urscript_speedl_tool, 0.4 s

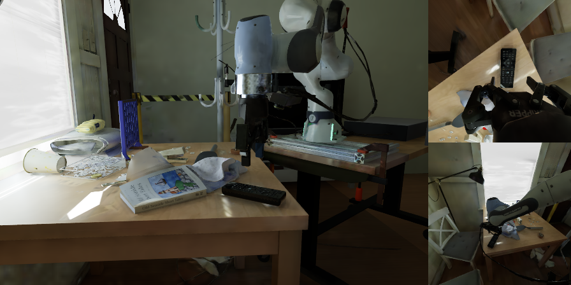R 97 179 665, 1 100 1, -51 1 -86, 88. Camera 278, 0 19 98, 100 1 0

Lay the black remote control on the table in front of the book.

speedl(in_tool([0.000, 0.000, 0.000, 0.00, 0.00, 0.00]), a=5)
rq_move(0)
